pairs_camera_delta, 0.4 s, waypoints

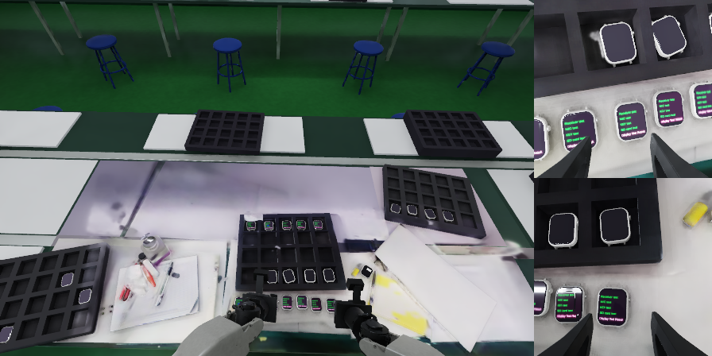R 239 397 833, -8 5 100, 99 7 8, 45. L -4 391 838, 21 22 95, 97 2 -22, 45. Base. Camera 976, 1 -62 -78

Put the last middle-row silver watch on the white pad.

done
